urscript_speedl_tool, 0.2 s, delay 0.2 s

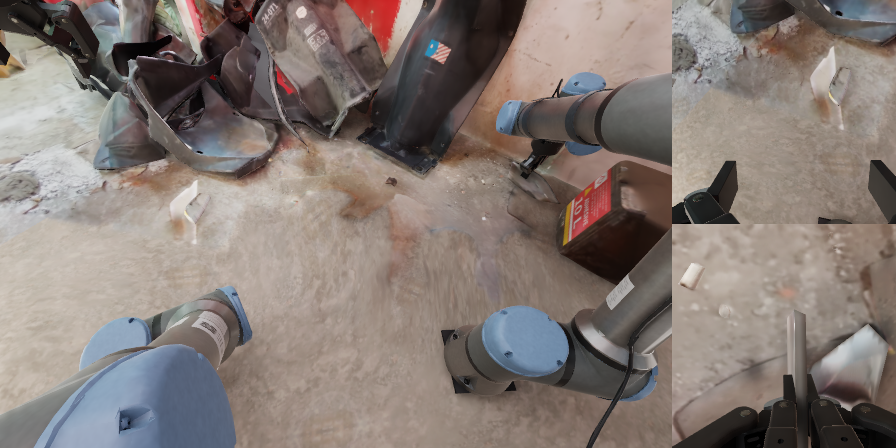R 628 680 662, 12 99 4, 82 -12 57, 7. L -400 236 418, -28 93 24, 96 25 14, 87. Camera 749, 2 83 56, 100 -3 0

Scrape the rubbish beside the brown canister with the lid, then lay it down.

speedl(in_tool([-0.003, -0.012, -0.059, 0.00, 0.00, 0.00]), a=5) # right
rq_move(255) # right
speedl(in_tool([0.000, 0.000, 0.000, 0.00, 0.00, 0.00]), a=5) # left
rq_move(0) # left
